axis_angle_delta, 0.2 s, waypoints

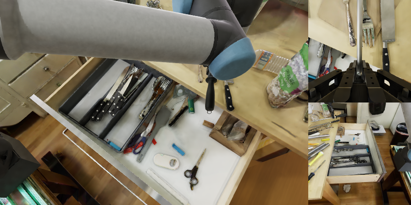R 648 -359 317, -9 -3 -100, 49 -87 -2, 9. Camera 241 -459 833, 35 29 -89, 65 -76 0

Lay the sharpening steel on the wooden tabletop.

position: 5.1 -3.4 -1.2; rotation: 0.30 -0.48 0.83 3.8; gripper: 0.0
